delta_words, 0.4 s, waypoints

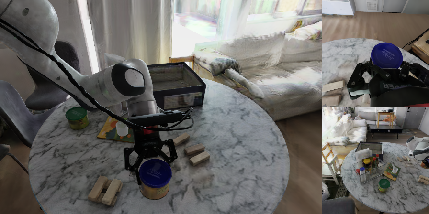R -16 480 338, 19 71 -68, -95 -5 -32, 85. Camera 569, 0 57 82, 100 0 0

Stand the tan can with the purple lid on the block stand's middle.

R left 138 up 5 away 14 tipaway 1 ccw 2 tipright 2 close 40
